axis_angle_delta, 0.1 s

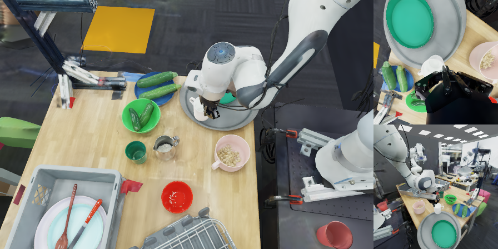R 469 -138 109, 4 -5 -100, -53 84 -7, 4. Camera 480 323 909, 6 -45 -89, -99 -14 0

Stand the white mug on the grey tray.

position: -2.0 -0.6 0.9; rotation: 0.10 0.39 0.91 1.0; gripper: 0.0
